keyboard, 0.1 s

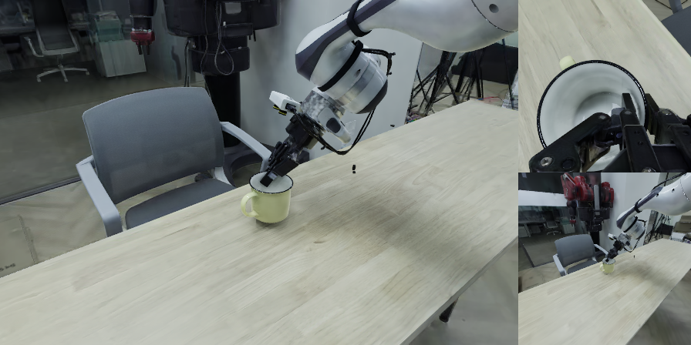R 11 393 646, -62 75 -22, -13 17 98, 12. Camera 473, -1 50 86, 100 1 0

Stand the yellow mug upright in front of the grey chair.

> f1 x12
